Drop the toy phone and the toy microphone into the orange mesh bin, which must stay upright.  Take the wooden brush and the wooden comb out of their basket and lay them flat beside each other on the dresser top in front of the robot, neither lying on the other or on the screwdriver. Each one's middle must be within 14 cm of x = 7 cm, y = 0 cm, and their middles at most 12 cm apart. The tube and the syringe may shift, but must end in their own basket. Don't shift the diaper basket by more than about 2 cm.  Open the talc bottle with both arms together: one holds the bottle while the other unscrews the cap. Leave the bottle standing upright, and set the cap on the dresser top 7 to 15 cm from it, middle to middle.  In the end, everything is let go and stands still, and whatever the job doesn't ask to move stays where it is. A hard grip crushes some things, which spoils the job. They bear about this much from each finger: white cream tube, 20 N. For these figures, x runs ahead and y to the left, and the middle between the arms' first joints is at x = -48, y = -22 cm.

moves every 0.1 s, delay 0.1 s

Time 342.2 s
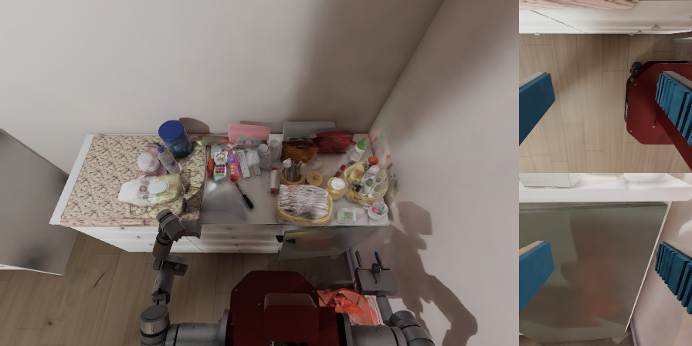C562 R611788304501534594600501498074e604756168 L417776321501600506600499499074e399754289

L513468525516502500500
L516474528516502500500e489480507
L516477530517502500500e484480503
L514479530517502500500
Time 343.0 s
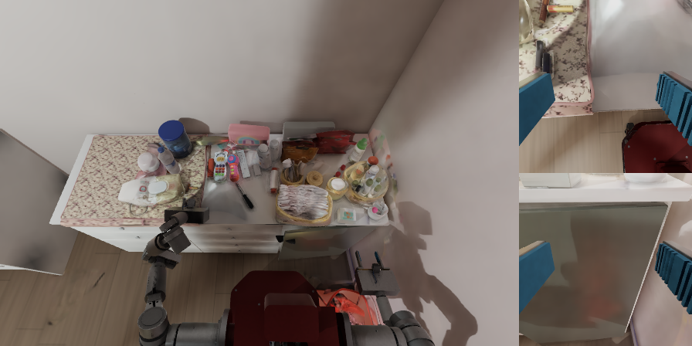C562 R611788304501534594600500498074e604756168 L429754345504585552600499493074e396743295

L517479529518501499500e548524504
L510489515510500499500e529514501
L503498502e497498500
Le490495501
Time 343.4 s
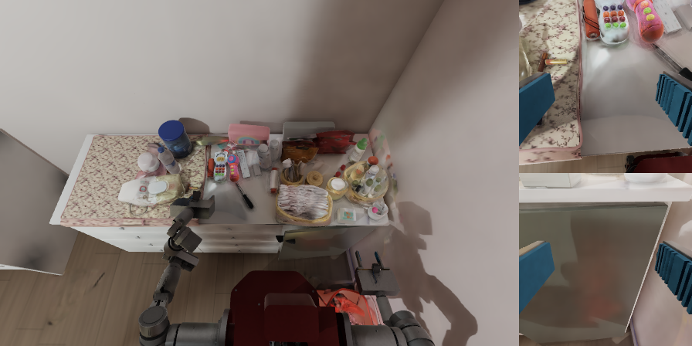C562 R611788304501534594600500498074e604756168 L435747355506575566600500492074e410749296

Le493496501
Le494497501
Le494497501
L503501503e517506500
L510503512500498499500e519506500
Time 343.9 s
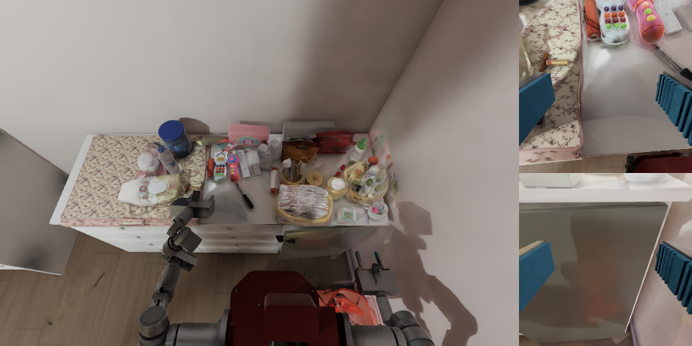C562 R611788304501534594600500498074e604756168 L435747355505574567600500492074e410749296

L519507523500495497500e510500502
L525510532502493498500e507499502
L529514537503493499500e509498503
L531518541504493500500e510497503
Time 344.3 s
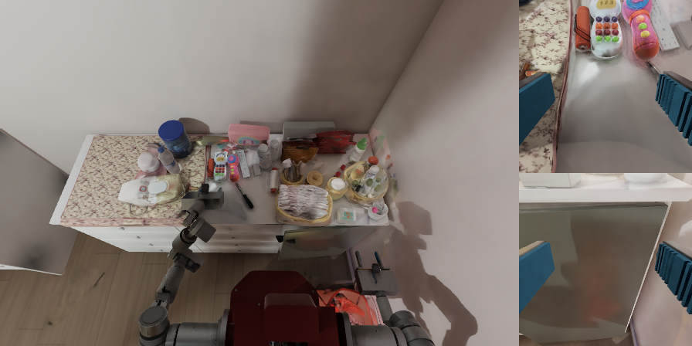C562 R611788304501534594600500498074e604756168 L444751366502573568600497500074e416750297

L531521541506493501500e511497503
L530521538507495502500e511497503
L528521534507497503500e510497503
L523518527507499503500e509498502
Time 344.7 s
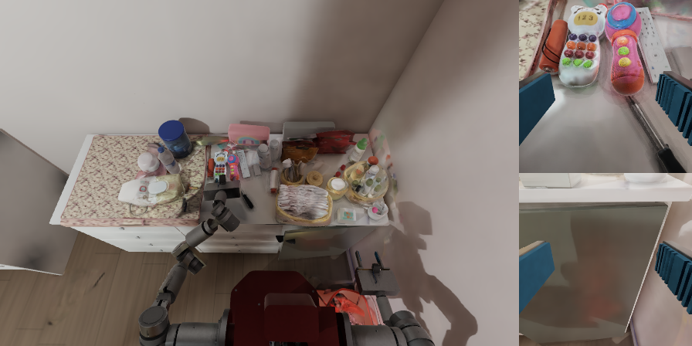C562 R611788304501534594600500498074e604756168 L457760383494567574600498510074e420749298

L517513519505500502500e506499501
L511507511503500501500e504498501
L504503504e502499501
hold
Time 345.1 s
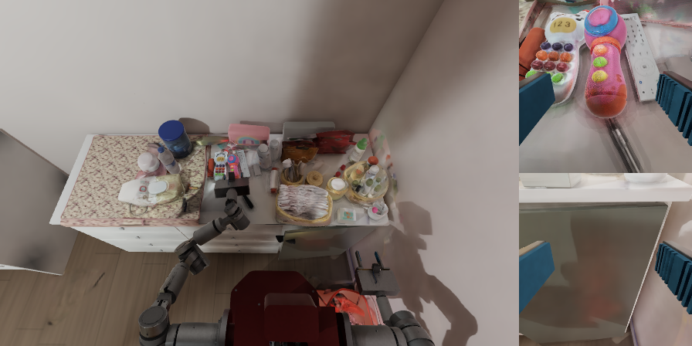C562 R611788304501534594600500498074e604756168 L463765390492562578599500510074e423748299

hold
hold
hold
L500504505500500500481
L499508509500500500481
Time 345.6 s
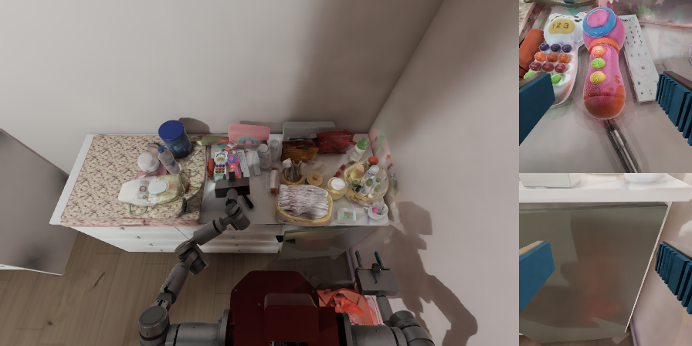C562 R611788304501534594600500498074e604756168 L463766391492562578599500510068e423748299

L499509510500500500493
L499509510
L499505506e506505497
L499505506e507505497
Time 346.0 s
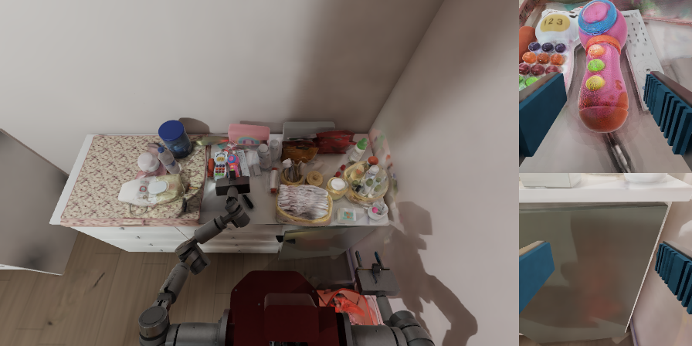C562 R611788304501534594600500498074e604756168 L463769395492562578599500510056e423748299

L500508509
L499509510
L499507508
L499507508
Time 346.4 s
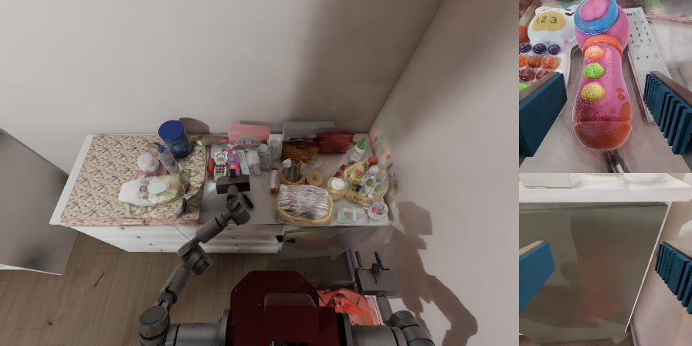C562 R611788304501534594600500498074e604756168 L463772398492562578599500510056e425749298

L499508510
L499506508
L499506508
L499508510
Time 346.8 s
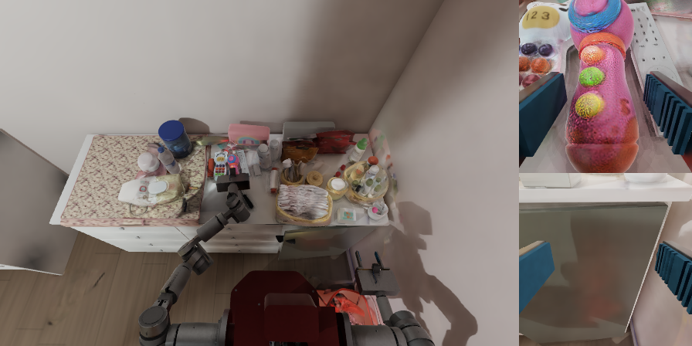C562 R611788304501534594600500498074e604756168 L462776402492562578599500510056e426748298

L499506508
L500502503500499500460
L500500501500499500460
L500500500500500500460
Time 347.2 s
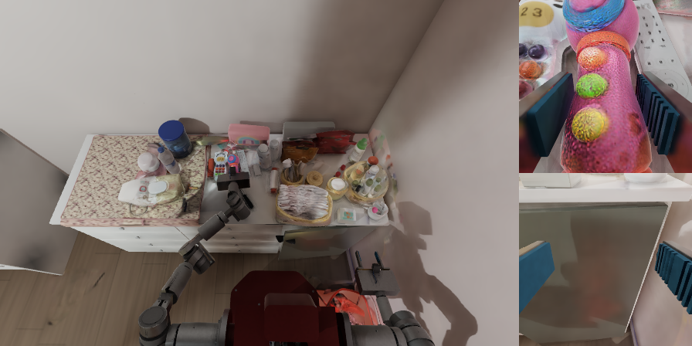C562 R611788304501534594600500498074e604756168 L462778404492562578599500511044e427747299

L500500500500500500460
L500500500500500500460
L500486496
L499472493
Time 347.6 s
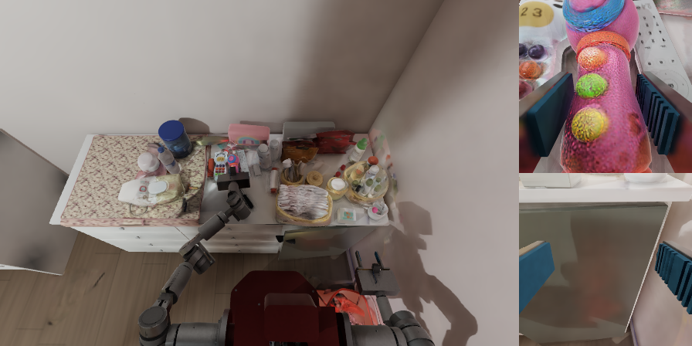C562 R611788304501534594600500498074e604756168 L462777404491562578599500511044e426747299

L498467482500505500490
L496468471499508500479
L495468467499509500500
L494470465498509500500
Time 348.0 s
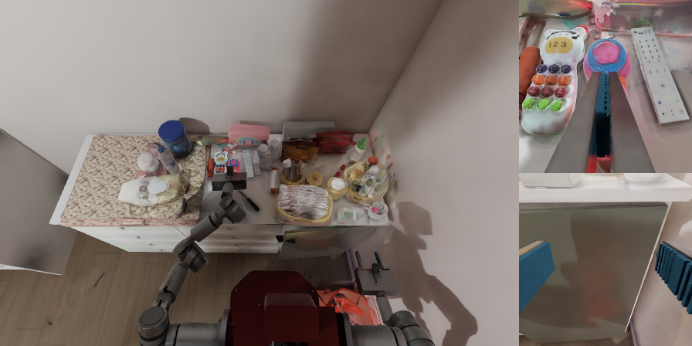C562 R611788304501534594600500498074e604756168 L461761395498562578600500502000e421746299

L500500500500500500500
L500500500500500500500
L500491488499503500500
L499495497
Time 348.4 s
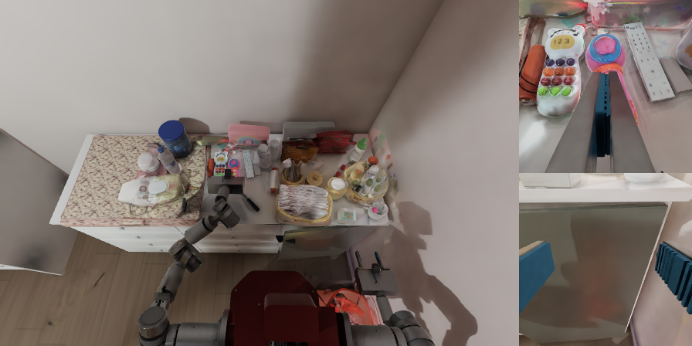C562 R611788304501534594600500498074e604756168 L461757389502563578600500497000e417746299

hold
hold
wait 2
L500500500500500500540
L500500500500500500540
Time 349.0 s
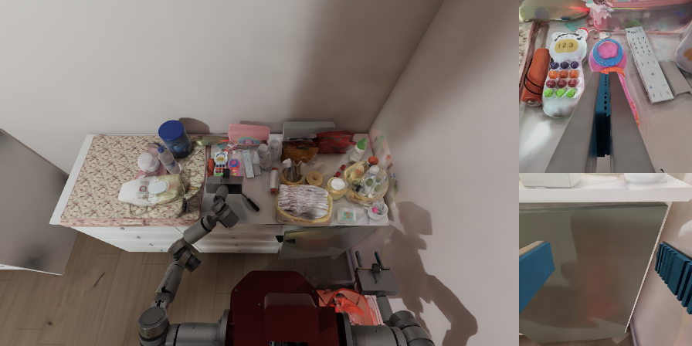C562 R611788304501534594600500498074e604756168 L460756389502563578600500498009e417746299

L500500500500500500540
L499500500500500500527
L500500500500500500512
hold
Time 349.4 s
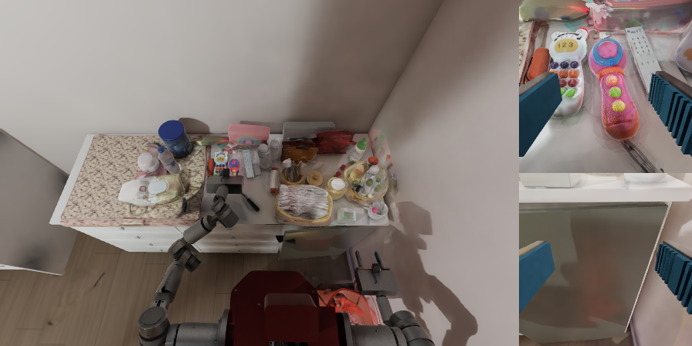C562 R611788304501534594600500498074e604756168 L460756389502563577600500497065e417746299

hold
hold
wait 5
L502506500500499500492
L503511501501497500492
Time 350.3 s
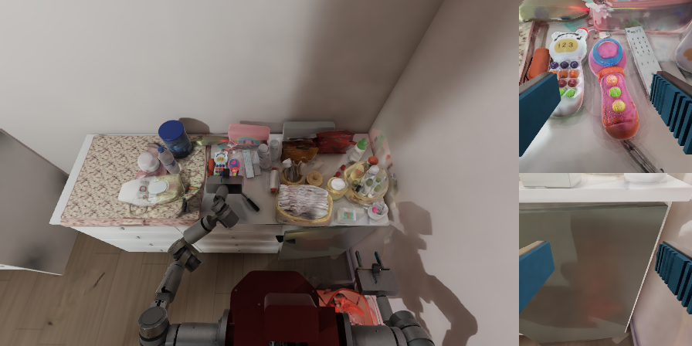C562 R611788304501534594600500498074e604756168 L460757389502563578600500498063e417746299

L504513502501496500500
L504513502501496500500
L503508501
L503508501500498500500
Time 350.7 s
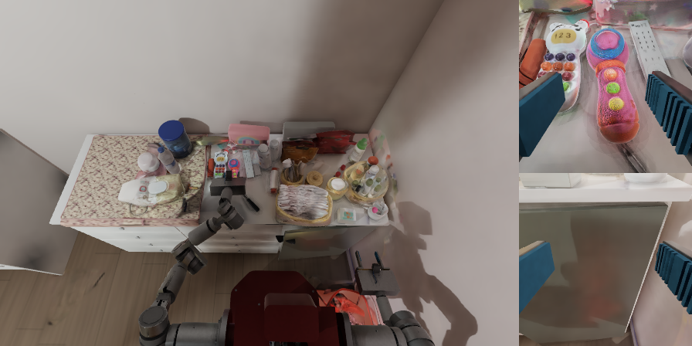C562 R611788304501534594600500498074e604756168 L461762390498562578600500503059e420749298

L503511501500496500500
L504513501500496500500
L505513502501496500500
L503508501
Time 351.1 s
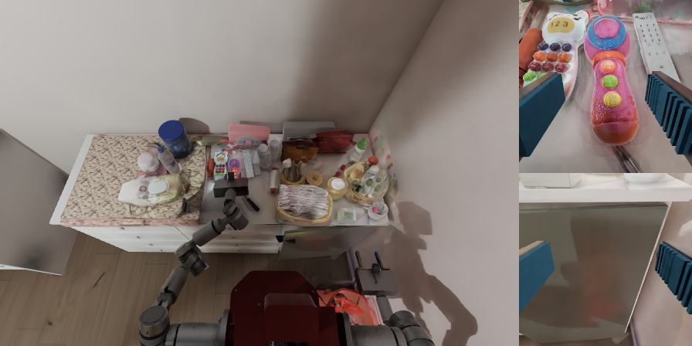C562 R611788304501534594600500498074e604756168 L463767390493562578600500509059e423750297

L502508502500498500500
L502511504500497500500e511505496
L503513504500497500500e511506496
L502509503
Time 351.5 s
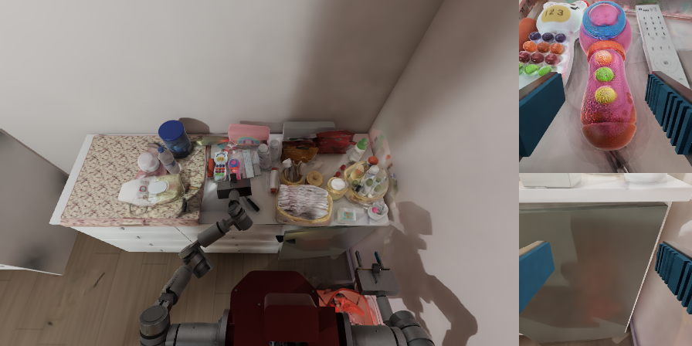C562 R611788304501534594600500498074e604756168 L464771392490562578599500513059e426752296

L500508506
L500509509500499500500
L500508507
L499507508
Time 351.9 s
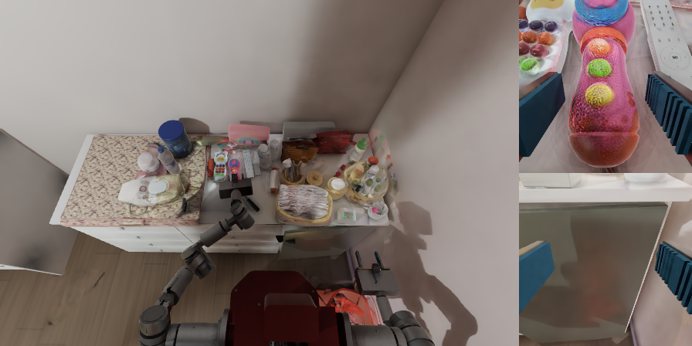C562 R611788304501534594600500498074e604756168 L464776394489562578599500514059e428752296

L498508510
L499506508
L500502503500500500460
L500500500500500500460
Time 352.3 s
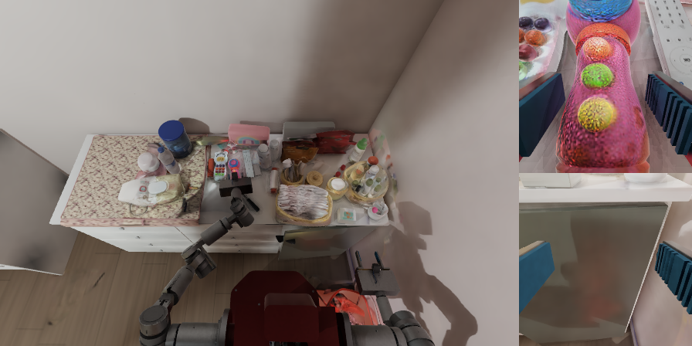C562 R611788304501534594600500498074e604756168 L464779397489562578599500514052e428752296

L500500500500500500460
L500500500500500500460
L500500500500500500460
L500484496
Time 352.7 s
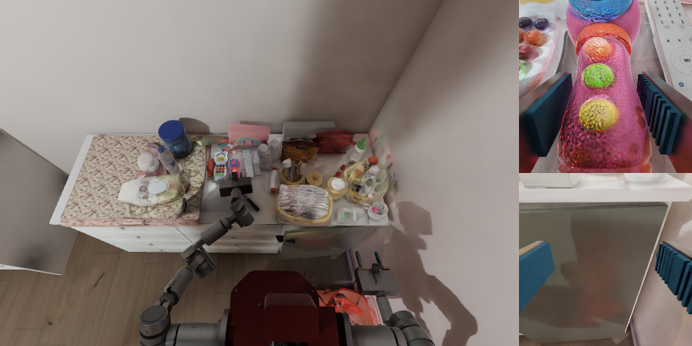C562 R611788304501534594600500498074e604756168 L464779397489562578599500514046e428751296

L499467491500501500490
L495460480500507500490
L492460469498512500490
L489462465498513500490
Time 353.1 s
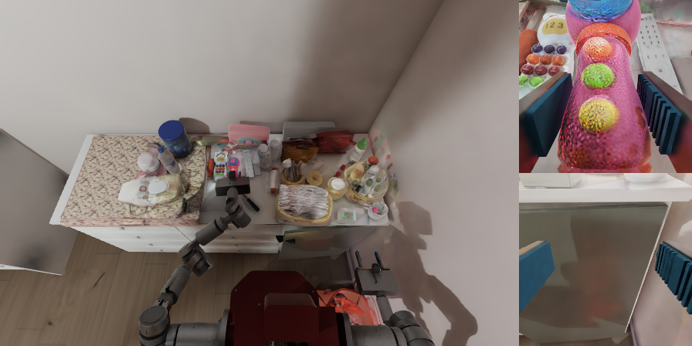C562 R611788304501534594600500498074e604756168 L463765390495563578600500506046e424750297

L489462464498514500490
L489461464498514500490
L491460464498514499490
L495477480499508500490
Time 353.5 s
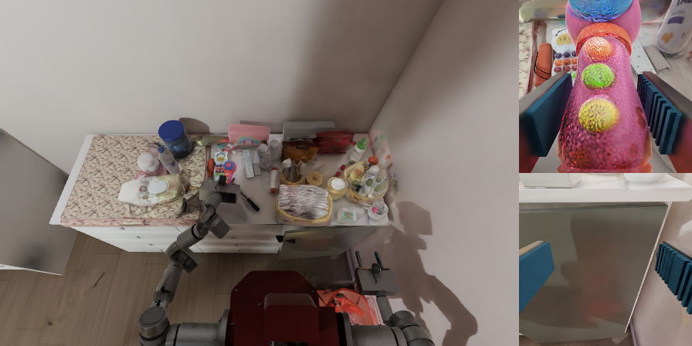C562 R611788304501534594600500498074e604756168 L458748375512565575599500485046e414747298

L499495496
hold
hold
hold
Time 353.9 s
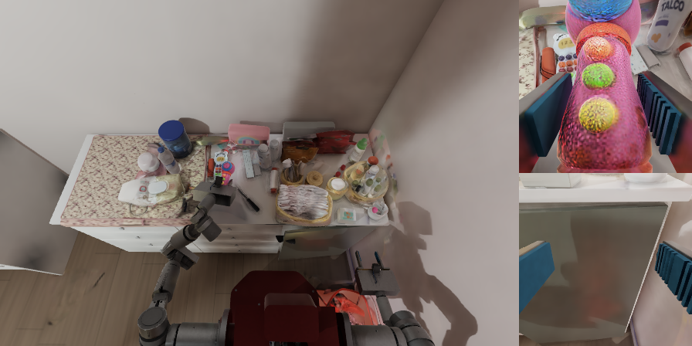C562 R611788304501534594600500498074e604756168 L457743372515565574598500481046e412744300

L515499496500504500490e505498502
L553494484500517502490e516492506
L595489464501533505490e528485510
L622486439502545507490e538478512
L627487414503550509490e544473510
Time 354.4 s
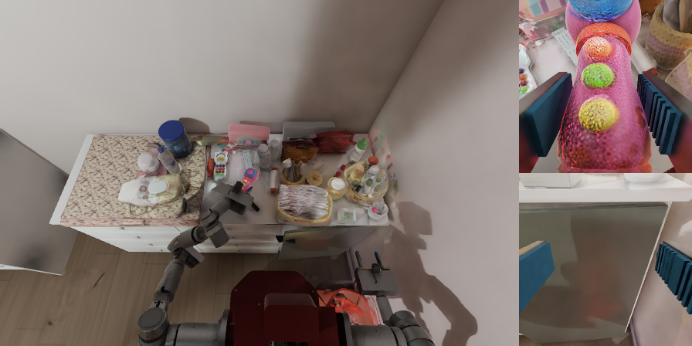C562 R611788304501534594600500498074e604756168 L487741360536566566585505447046e420740302

L613490398505550510490e545471507
L586496397506545511490e541472503
L557501412504535509490e533477500
L530503444503522506490e520486499
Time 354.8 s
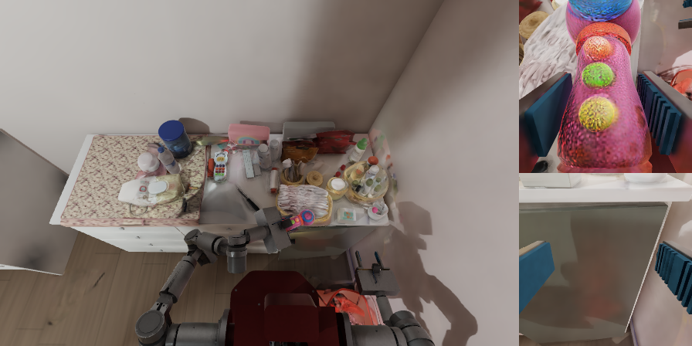C562 R611788304501534594600500498074e604756168 L530738318562570534529519406046e437729304

L510501480501508502490e507495500
L502500497
hold
hold
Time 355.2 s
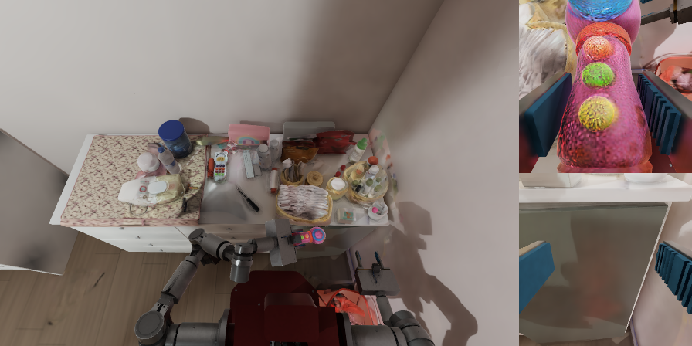C562 R611788304501534594600500498074e604756168 L534738308564572527515522404046e441726304

hold
R495498501501500502500e500500500
R482494504502498509500e501501501
R466488506504496518500e502503503
R451481507506495528500e502503503
R441474506506493533500e503504504
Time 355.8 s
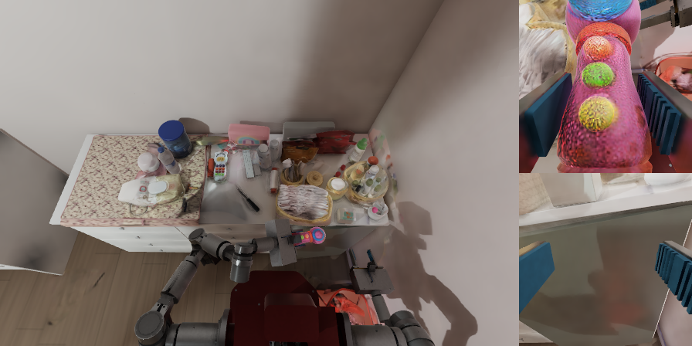C562 R600784306492528596598521502074e604757168 L534738308564572527515522404046e441726304

R436468502505491538500e504505505
R434462497504490542500e503505505
R436458493502489544500e502505505
R441456489500488543500e503505506
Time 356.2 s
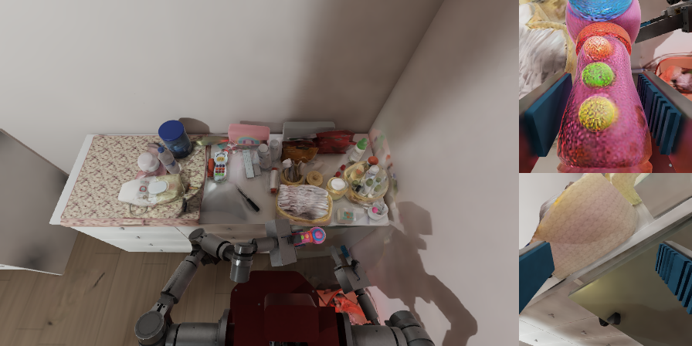C562 R572770306467508594567572517074e606759170 L534738308564572527515522404046e441726304

R448456485498488541500e501505505
R457459483497488539500e501504504
R465463484497488535500e502504505
R474469485497490528500e501504504
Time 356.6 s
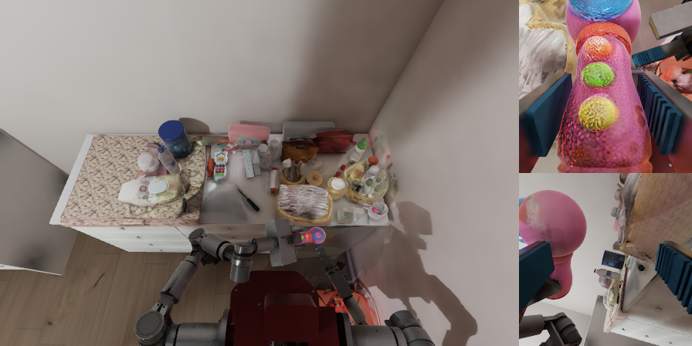C562 R551751301454484587508597522074e607761172 L534738308564572527515522404046e441726304

R482477488497492520500e501502502
R491487493498495512500e500501502
R497495498500499504500e500500501
hold
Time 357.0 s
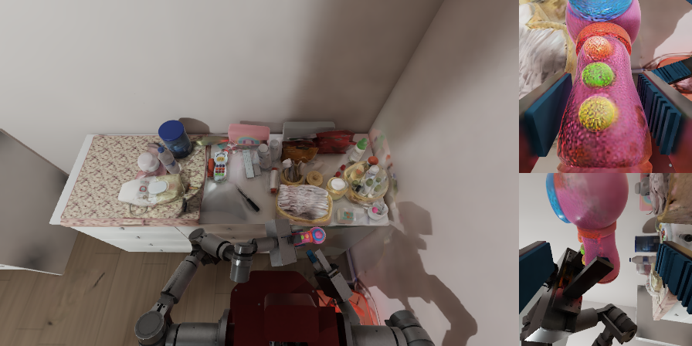C562 R544742297451474583480596518074e607762173 L534738308564572527515522404046e441726304

hold
hold
hold
R497498505
R494497509
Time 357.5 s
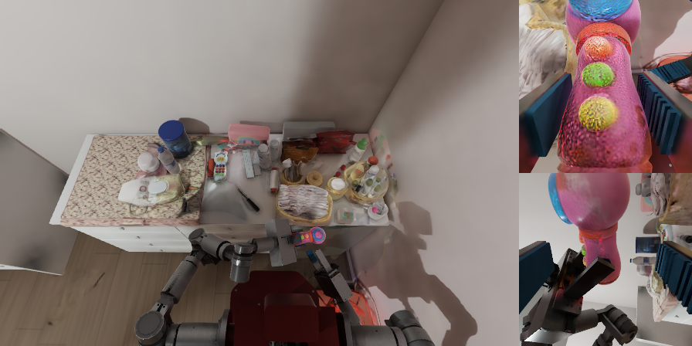C562 R544742297451474583480596519074e607762174 L534738308564572527515522404046e441726304

R494496510
R495496509
R495496509
R495496508499499500500
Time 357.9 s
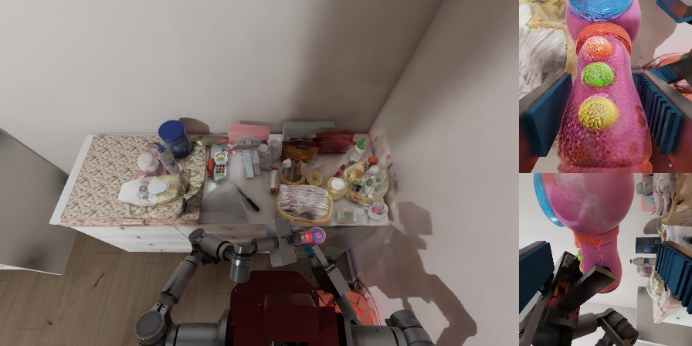C562 R541741301451474583480596518074e603766177 L534738308564572527515522404046e441726304

R496496507
R496497506
R496498505
R497498505
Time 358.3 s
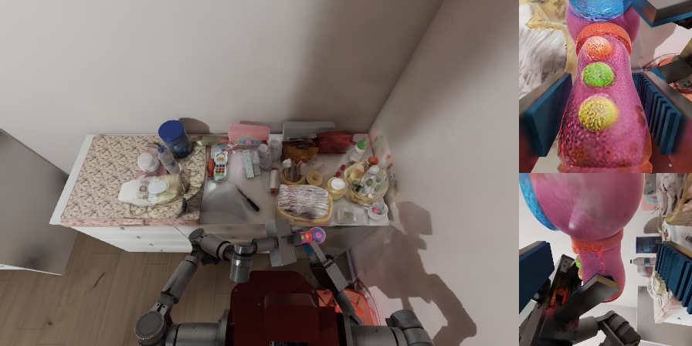C562 R539740304450475583480596517074e601769181 L534738308564572527515522404046e441726304

R498498504
R498498504
R498498504
R498498503
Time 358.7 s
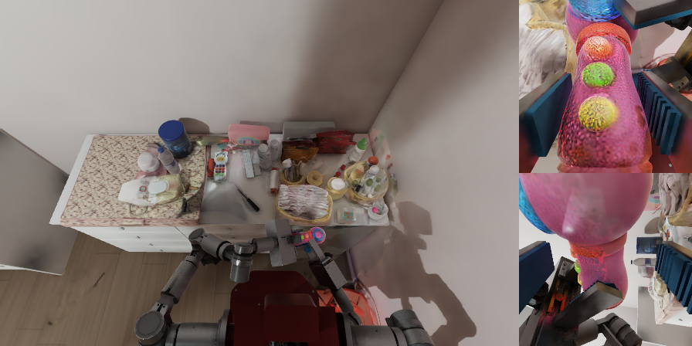C562 R539739306450475583480596517074e599770183 L534738308564572527515522404046e441726304

R498498503
R498499503
R498499503
R498499503
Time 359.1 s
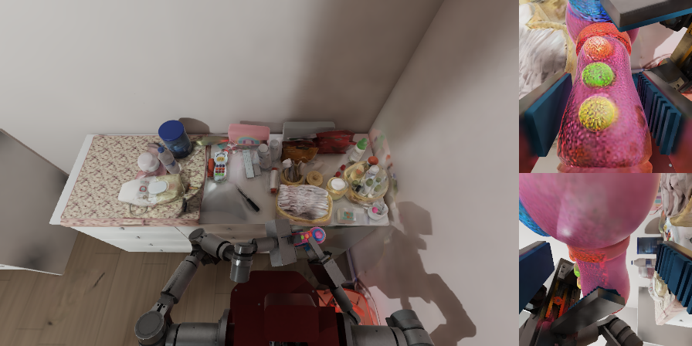C562 R538738307450474583480596517074e597771184 L534738308564572527515522404046e441726304

R498498504
R498498504
R498499503
R498499503
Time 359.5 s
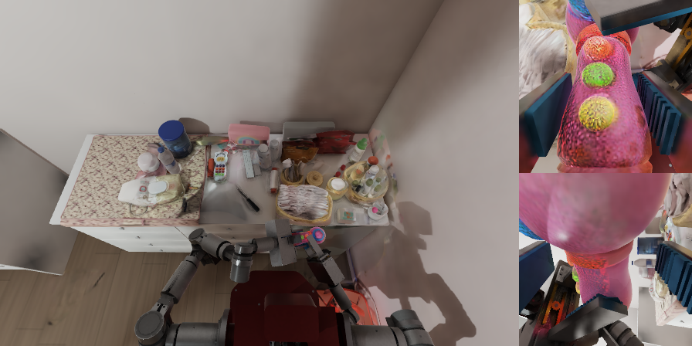C562 R537738309450474583480596517074e596772186 L534738308564572527515522404046e441726304

R498498503
R498499502
R499500501500500500460
R500500500500500500460
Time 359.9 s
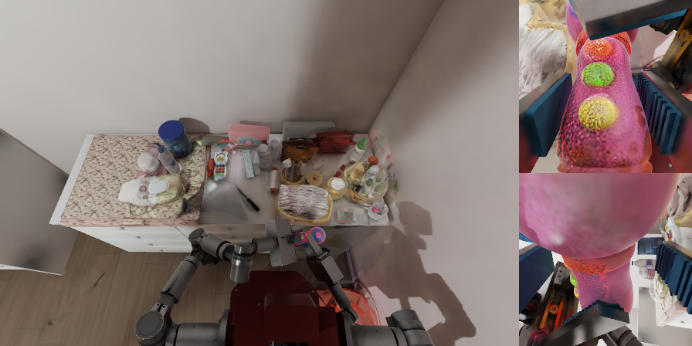C562 R536737310450474583480596517063e595773187 L534738308564572527515522404046e441726304

R500499500500500500460
R500500500500500500460
R500500500500500500460
R500500500500500501460
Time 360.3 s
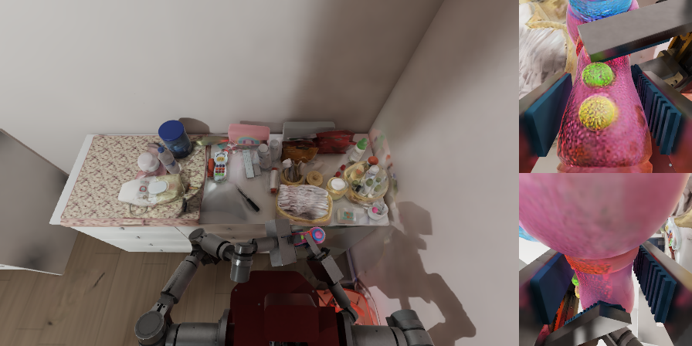C562 R536737310450474583480596518042e594773187 L534738308564572527515522404046e441726304

hold
hold
hold
hold
L500500500500500500529
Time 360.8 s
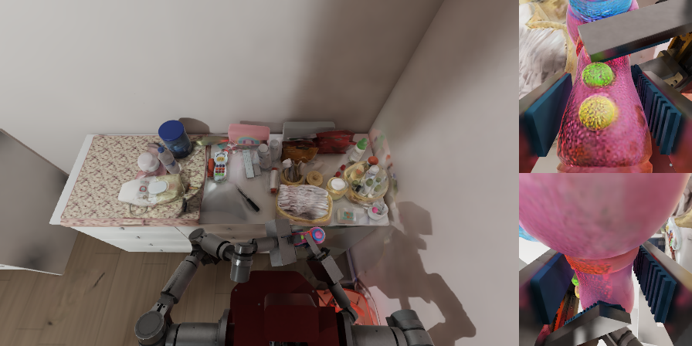C562 R536737310450474583480596518042e594773187 L534738308564572527515522404046e441726304

L500500500500500500529
R500500500500500499460 L500500500501500500519
R500499500500500500461
R500499500500500500461
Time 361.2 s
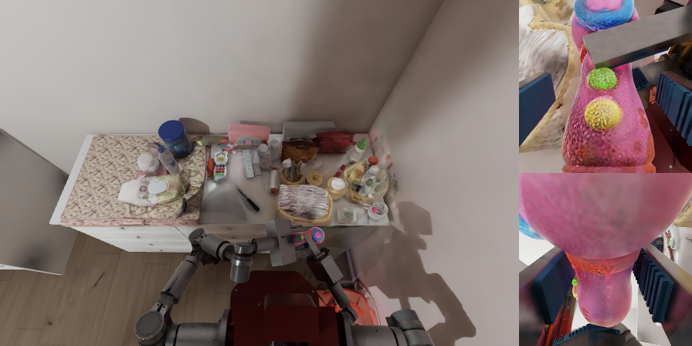C562 R536738310450475583480596517041e594773187 L535738308564572527516522404074e441726304

hold
L493487496
L486475491
L491483494
